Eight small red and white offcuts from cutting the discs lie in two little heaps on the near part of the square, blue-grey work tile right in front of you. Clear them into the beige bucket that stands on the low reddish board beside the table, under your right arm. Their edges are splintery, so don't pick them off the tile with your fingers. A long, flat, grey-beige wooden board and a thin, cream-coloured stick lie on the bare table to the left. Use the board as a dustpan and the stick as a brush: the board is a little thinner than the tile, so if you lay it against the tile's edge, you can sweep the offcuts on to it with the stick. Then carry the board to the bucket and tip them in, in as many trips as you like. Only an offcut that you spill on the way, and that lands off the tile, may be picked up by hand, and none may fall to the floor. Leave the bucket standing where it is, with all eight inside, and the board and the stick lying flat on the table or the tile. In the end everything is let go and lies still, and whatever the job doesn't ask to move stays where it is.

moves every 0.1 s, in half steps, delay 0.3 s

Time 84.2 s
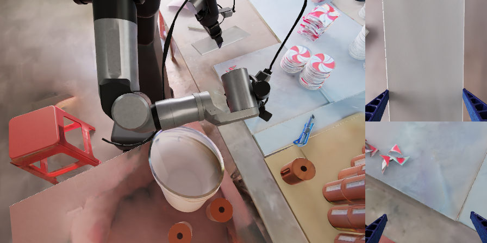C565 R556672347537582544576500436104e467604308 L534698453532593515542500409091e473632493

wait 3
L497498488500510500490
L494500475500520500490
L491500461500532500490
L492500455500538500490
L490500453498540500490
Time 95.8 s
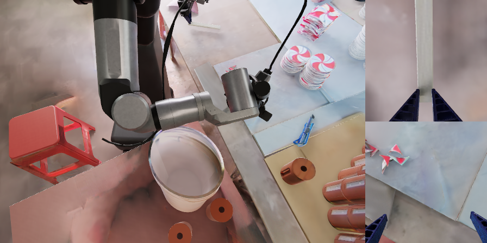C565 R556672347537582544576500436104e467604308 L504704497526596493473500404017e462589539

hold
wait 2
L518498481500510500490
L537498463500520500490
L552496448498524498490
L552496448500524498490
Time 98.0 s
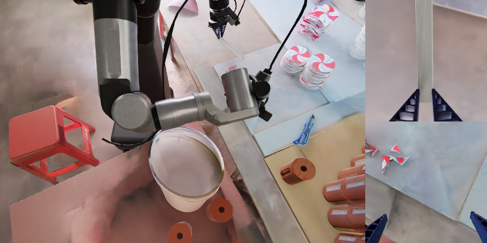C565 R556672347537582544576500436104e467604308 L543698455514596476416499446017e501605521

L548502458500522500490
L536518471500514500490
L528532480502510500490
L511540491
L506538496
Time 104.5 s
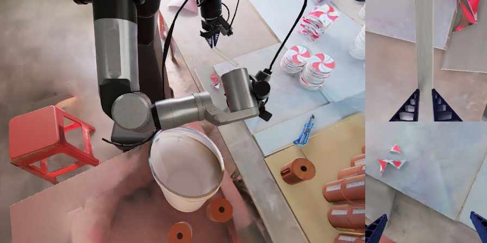C565 R556672347537582544576500436104e467604308 L530692438516596478418500442018e494619510

L497494514
L499496512500496500490
L499496510
L499496510498496500490
L499496512
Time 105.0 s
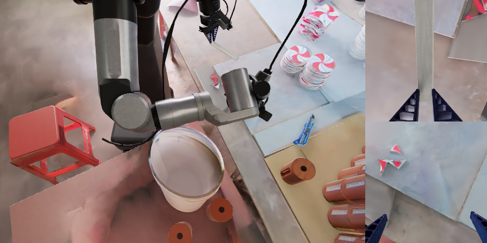C565 R556672347537582544576500436104e467604308 L529690444517596479422500438017e491617515

L499496508
hold
hold
hold
hold
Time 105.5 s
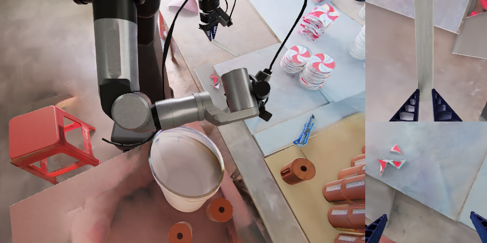C565 R556672347537582544576500436104e467604308 L529690447517596479423500436017e490616516

L523504484504508496490
L549508468510516495490
L538506477508512497490
L538506477508512497490
L549512470510518497490
L561510461510520495490
L542508477508512495490
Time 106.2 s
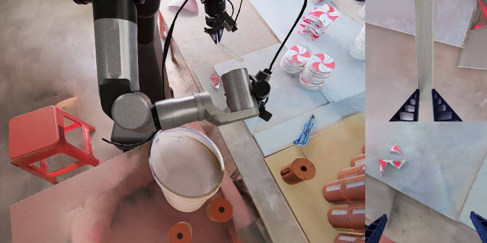C565 R556672347537582544576500436104e467604308 L536691442518597482418505443017e497618510

L540508475508512495490
L551512468512518495490
L563508461512520495490
L544506475508514497490
L542508477508512497490
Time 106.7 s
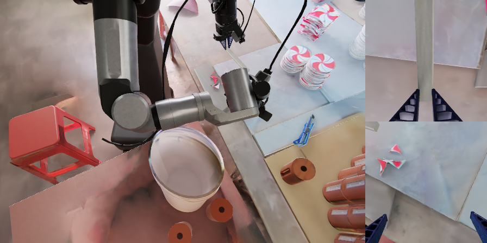C565 R556672347537582544576500436104e467604308 L548693433520597487410512457017e507618498

L551512468512518497490
L561508461512520495490
L544506477508512495490e518490453
L538512481508510497490
L540516477508514497490
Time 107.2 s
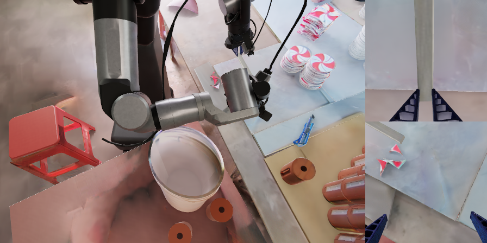C565 R556672347537582544576500436104e467604308 L562695424521597492405519474017e516615484

L540512477506512495490
L525510490506506496490
L512516497
L508522499
L504522502
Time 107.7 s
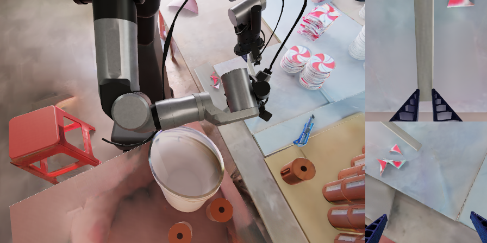C565 R556672347537582544576500436104e467604308 L571698418524597496404524487017e520612471

L502516500502502500490e507492491
L502510500e508490495
L506508504
L502512504
L500512500
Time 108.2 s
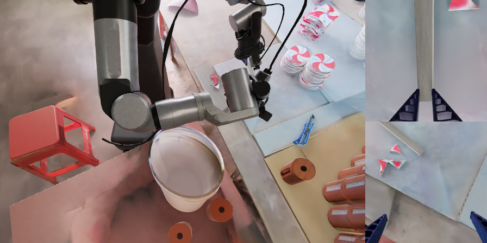C565 R556672347537582544576500436104e467604308 L572703417524597496404524488017e520612467

L500514502
L500512502
L498506504
L498502502e506494500
Le506492500
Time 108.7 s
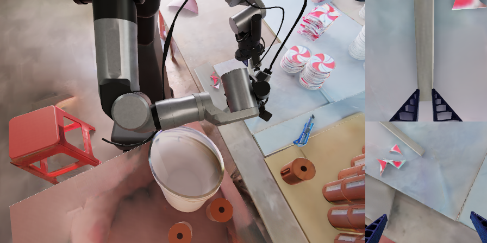C565 R556672347537582544576500436104e467604308 L573705417525597496404524488017e520611466

hold
hold
hold
hold
L482502501500500504490
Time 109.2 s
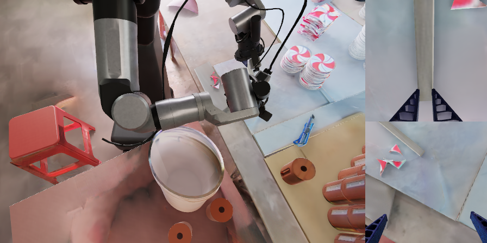C565 R556672347537582544576500436104e467604308 L573705417525597497404524488017e521611466

L462502499500500506490
L444502495499500508490
L436502493499500510490
L434502493499502510490
L434502495499502510490
L434502495499500512490
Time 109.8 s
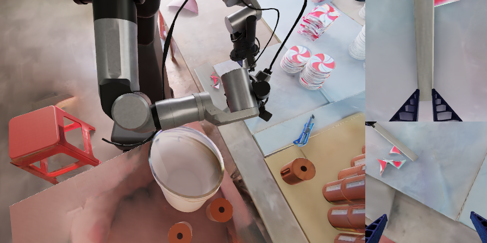C565 R556672347537582544576500436104e467604308 L565705417521598497403520488017e520612469

L436502493499500512490
L436500493499498510490
L434502493499494510490
L437502491499482512490e494506504
L435502491499474514490e492508501
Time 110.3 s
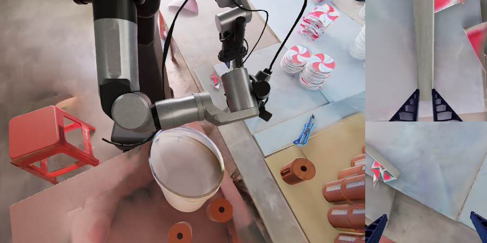C565 R556672347537582544576500436104e467604308 L547706416511599497401510486018e517615472

L443500491499478510490
L500500500500500500490
L500500500500500500490
L499500510502480500490
L482500495
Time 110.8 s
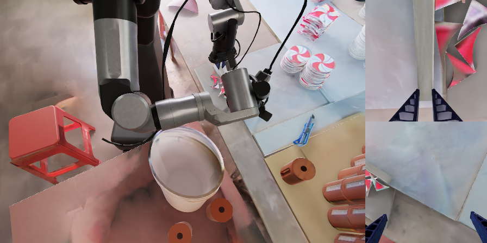C565 R556672347537582544576500436104e467604308 L538706415505600497403504476018e515618473

L496500498
L496500498
hold
hold
hold
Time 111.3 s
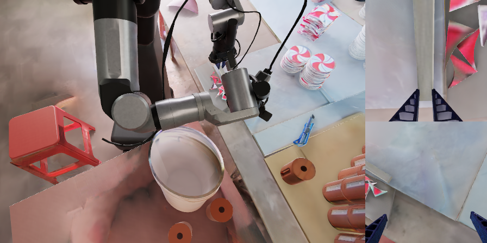C565 R556672347537582544576500436104e467604308 L538706416505600498404504471018e514618473

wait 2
L494498498500498504490
L488496495500496506490
L483496493500494506490
L475498490500494504490
L475498492500496502490
L477498492500496502490
L486478497e511490507
L492458499e521482514
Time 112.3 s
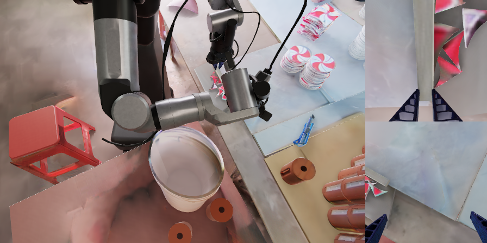C565 R556672347537582544576500436104e467604308 L533706414501600498406500467018e514618473

L502454526500494498490
L496462552498484500490
L497480538500488500490
L495484536500490500490
L494482554498484500490
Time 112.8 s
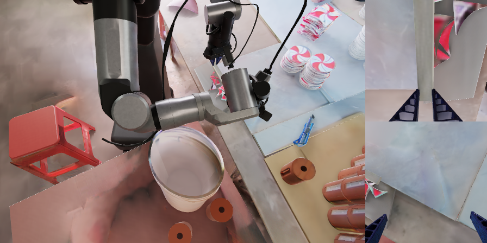C565 R556672347537582544576500436104e467604308 L530698418500600498408499461018e516617478

L495484560500484500490
L494484552500484500490
L496484550500484500490
L496486546500486500490e498482548
L497488534500490500490e501480538
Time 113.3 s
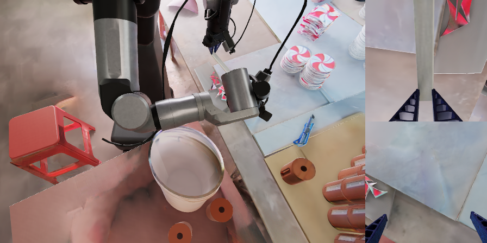C565 R556672347537582544576500436104e467604308 L529694432501600498415499448018e513615493

L500490528500494498490
L498492522498494500490
L499494518500494500490
L501496514
L501496512500496500490
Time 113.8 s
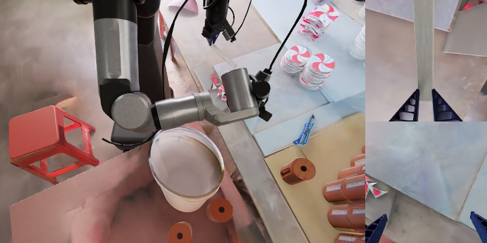C565 R556672347537582544576500436104e467604308 L528691442501600498420499440018e512612502

L501496512e505484514
L501496510498496500490e507484515
L503496512
L501496508500498498490
hold
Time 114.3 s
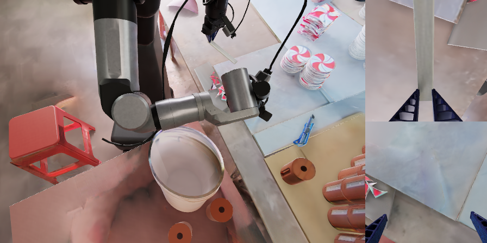C565 R556672347537582544576500436104e467604308 L528690445500600498423499437018e511611505

hold
hold
hold
R486508525498490502500 L494510526500490500490
R474514550494480502500 L486518549500482500490
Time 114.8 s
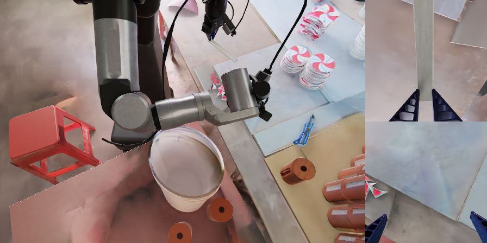C565 R556672347537582544576500436104e467605309 L528690446501600497423499436018e511609508

R469516566494476502500 L481524561502480500490
R466516568494476502500 L481524557500478500490
R467516566494476502500 L479524559500478502490
R479510542498486502500 L487514537500486502490
R481510543498486502500 L489514537500486500490
R474514554494480502500 L486520549498480498490
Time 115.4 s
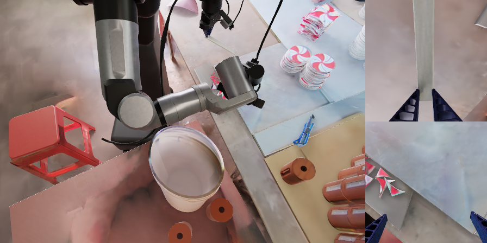C565 R549676359528585545587498450104e468606310 L524695459502600498435500424018e503608517

R466514570494476502500 L479526563500478500490
R478508544496484500500 L487516537500486502490
R479510542498484502500 L491516531500488500490
R474516552494480502500 L491522537500486500490e466498517
R468516568494476502500 L484526549502484502490
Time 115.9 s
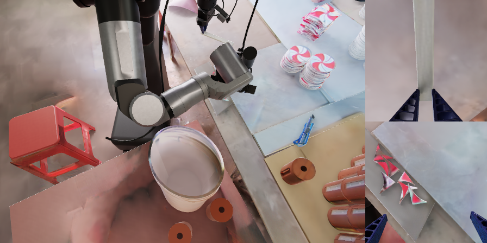C565 R542679372520587545594497465104e472610314 L520700472502600498448499415018e495605525

R478508544498484502500 L492516529500490500490
R479508542498484500500 L497516514
R472514552494480502500 L502520502
R466516568494476502500 L498524504500498500490
R481510543496484500500 L498516504
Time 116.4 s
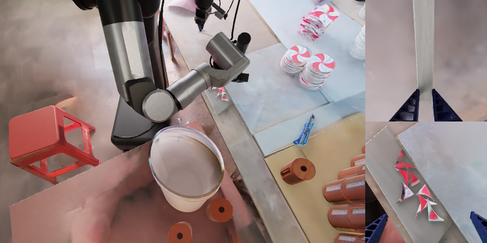C565 R536683384512589544598497480104e476613318 L518704480502600498457499410018e489604529

R479510542496484502500 L498512502
R474514552494480502500 L500510498
R467516566496476502500 L498510500
R479512538496484502500 L500506500
R479510538496484502500 L500504500500500500533
